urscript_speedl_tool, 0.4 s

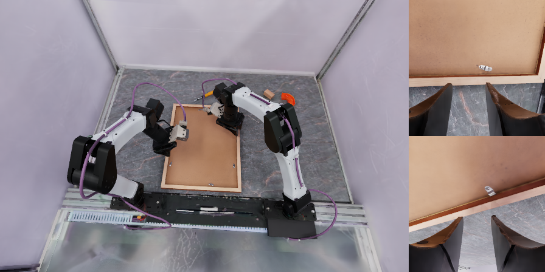R 157 861 500, 7 100 -1, 49 -3 87, 34. L -139 824 381, 52 85 -11, -1 -12 -99, 39. Camera 910, 1 88 48, 100 -1 0

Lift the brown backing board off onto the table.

speedl(in_tool([0.006, 0.028, 0.012, 0.01, 0.02, -0.67]), a=5) # right
rq_move(151) # right
speedl(in_tool([-0.031, 0.061, 0.044, -0.06, 0.14, 0.16]), a=5) # left
rq_move(135) # left
